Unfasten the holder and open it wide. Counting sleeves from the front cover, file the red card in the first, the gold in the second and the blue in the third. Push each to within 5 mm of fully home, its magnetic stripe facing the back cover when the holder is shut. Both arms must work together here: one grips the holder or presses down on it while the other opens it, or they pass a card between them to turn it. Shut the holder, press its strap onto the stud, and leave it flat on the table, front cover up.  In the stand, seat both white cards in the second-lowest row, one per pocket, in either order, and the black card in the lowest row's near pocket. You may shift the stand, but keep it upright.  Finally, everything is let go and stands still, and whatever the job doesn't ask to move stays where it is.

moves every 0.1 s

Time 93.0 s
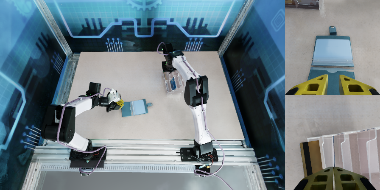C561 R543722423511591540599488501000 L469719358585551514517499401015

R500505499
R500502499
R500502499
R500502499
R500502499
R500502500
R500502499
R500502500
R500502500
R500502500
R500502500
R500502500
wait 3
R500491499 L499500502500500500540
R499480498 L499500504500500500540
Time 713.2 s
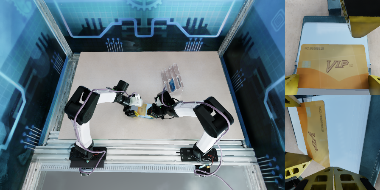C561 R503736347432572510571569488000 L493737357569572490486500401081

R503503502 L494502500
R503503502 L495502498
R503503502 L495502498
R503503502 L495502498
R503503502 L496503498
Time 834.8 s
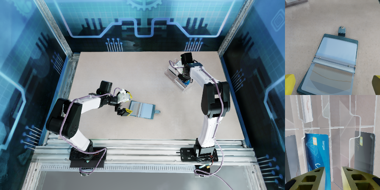C561 R569719408521587546571455554019 L482720357585552504506499400093

R500517497
R500516496
R500516495
R500516494
R500516494
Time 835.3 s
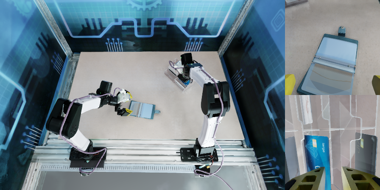C561 R569721408520587546571455554019 L482720357585552504506499400093

R500514495
R500508498
R500502500
hold
hold
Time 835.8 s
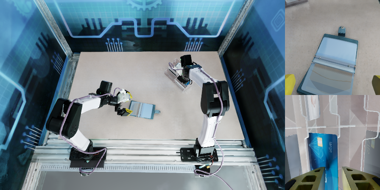C561 R569724407520587544571456555019 L482720357585552504506499400093

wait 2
R498499498
R496498497
R494498495499500501500
R491496494498500503500
R492496494497500505500
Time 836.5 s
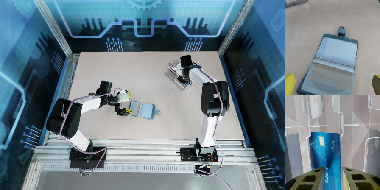C561 R569724406519588544571457555019 L482720357585552504506499400093

R493495494495500507500
R493495494494500508500
R494493496493501509500
R496493498493502509500
R496495498492502509500
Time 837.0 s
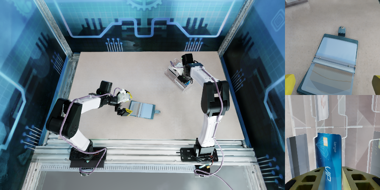C561 R567724406512591539574465558019 L482720357585552504506499400093

R496497495491501510500
R495498494491501510500
R495497494491501510500
R494497494491501510500
R494497494491501510500
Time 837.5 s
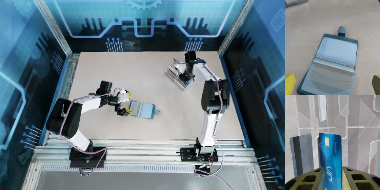C561 R567724406502595533577478560019 L482720357585552504506499400093

R494497493490501510500
R495497494492501507500
R495497494494501505500
R495497493495501503500
R496496495496501502500
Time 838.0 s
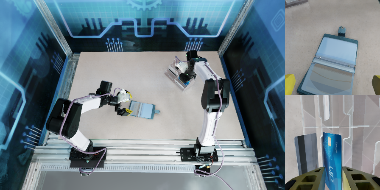C561 R566724405496596528578485561019 L482720357585552504506499400093

R497496496497501502500
R497495497497501502500
R497496498
R498497498
R499500497
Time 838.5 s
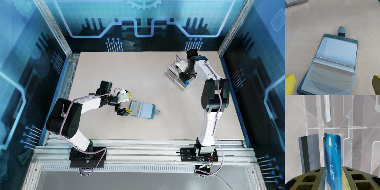C561 R566722405495596526579488560019 L482720357585552504506499400093

R499501498
hold
hold
hold
hold
hold
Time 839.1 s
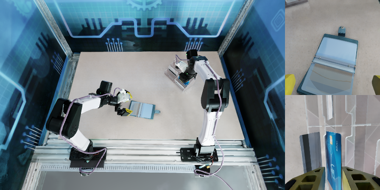C561 R566723404495597525579489560019 L482720357585552504506499400093

R500499501501500500481
R500499501501500500481
R500499500500500500494
hold
hold
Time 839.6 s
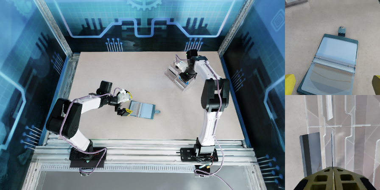C561 R566723404495597525579488560000 L482720357585552504506499400093

hold
R499487500
R498476499
R499471498
R500472494
R500474491
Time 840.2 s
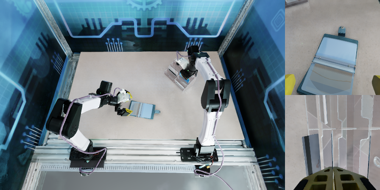C561 R566716405495596526579488560000 L482720357585552504506499400093

R500472490
R493468482
R487465473
R477466463498503507500
R471467457497505514500
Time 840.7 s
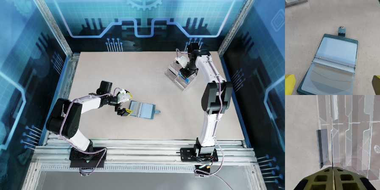C561 R562707400492597524580491559000 L482720357585552504506499400093

R478478465496505513500
R476488464494506516500
R471494463492506519500
R475495468494505515500
R470491469495505518500
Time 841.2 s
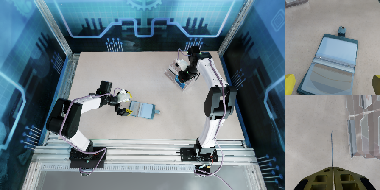C561 R554706389477596517585512552000 L482720357585552504506499400093

R466490468496506520500
R472491473497504517500
R468491475498505518500
R464492477498506521500
R470494479499505517500
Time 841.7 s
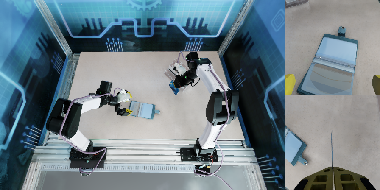C561 R545707379459591510584533543000 L482720357585552504506499400093

R467493479499505519500
R463493480499507521500
R470493483500505518500
R466493482499505520500
R463494483500506522500
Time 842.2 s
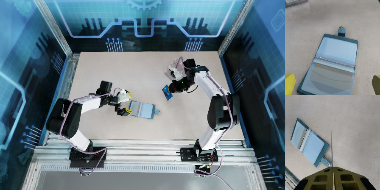C561 R535709371443582508579552532000 L482720357585552504506499400093

R470494484500505518500
R466494484500505520500
R462493486500507523500
R469493487501505519500
R465493487500505521500
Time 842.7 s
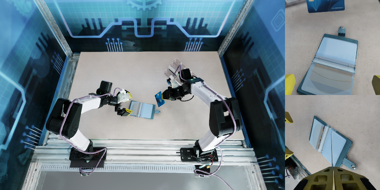C561 R524713363429570507570569520000 L482720357585552504506499400093

R462491490501507523500
R469491491502505519500
R465491491502505521500
R461489495503507524500
R469489494503505520500
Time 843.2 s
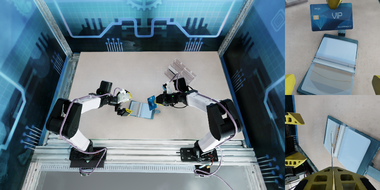C561 R513718357418556510557582508000 L482720357585552504506499400093

R468487496503505521500
R469483504505506521500
R468490499503505520500
R476493498502503515500
R480491501503503514500
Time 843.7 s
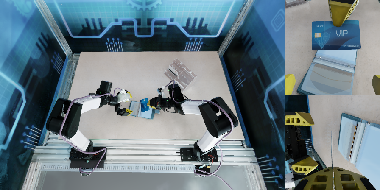C561 R503719356410542514542591501000 L482720357585552504506499400093

R483488503505504513500
R483492501505503512500
R486495499504503511500
R488494501504503509500
R490493502505503509500
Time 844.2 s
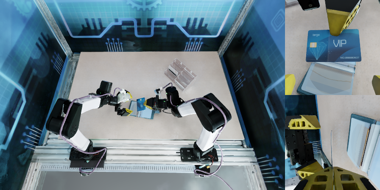C561 R498719357407532516532595497000 L482720357585552504506499400093

R490492501505503508500
R491494500505503508500
R494495499505503506500
R497494499505503505500
R499493499506502504500
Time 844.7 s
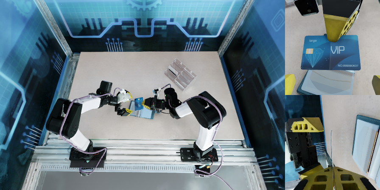C561 R495719358405527517527596496000 L482720357585552504506499400093

R500493499506502503500
R500495498505502502500
R500497497505501502500
R500496498505501502500
R500494500505501502500
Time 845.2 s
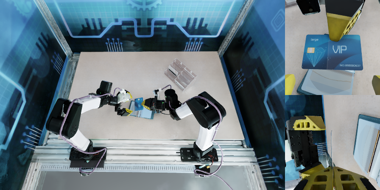C561 R495719357405526519526597498000 L482720357585552504506499400093

R500495501504501501500
R500497501
R500498500
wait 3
L505499501500501499500
L508498502
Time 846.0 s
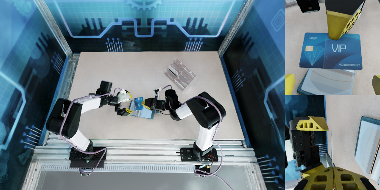C561 R495718357405525520525597500000 L482720357585552504505499400093

L511498503
L512497505500502498500
L512497507
L513496509
L513495507501501498500
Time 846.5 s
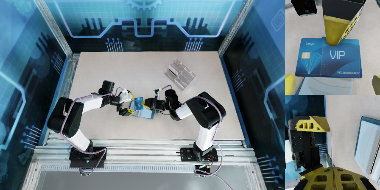C561 R495718357405525520525597501000 L486719357586551502503498400093

L510496507
L507497507
L505498507
L505498506
L505498506
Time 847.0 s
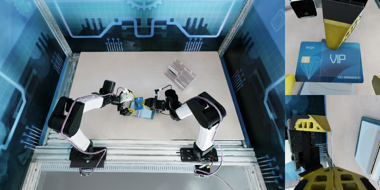C561 R495718357405524520525597501000 L487719357586551502503499400093

L505498506
L504498505
L502498503
hold
hold
